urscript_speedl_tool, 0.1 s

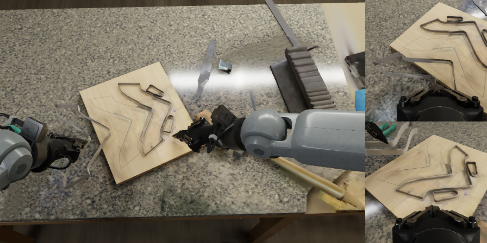R -23 829 397, -65 70 29, 41 0 91, 0. L -260 793 362, 25 82 52, 89 1 -45, 2. Camera 856, 0 88 47, 100 0 0

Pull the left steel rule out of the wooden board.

speedl(in_tool([0.000, 0.000, 0.000, 0.00, 0.00, 0.00]), a=5) # right
rq_move(255) # right
speedl(in_tool([-0.191, -0.094, -0.082, -0.22, -0.02, 0.32]), a=5) # left
rq_move(255) # left
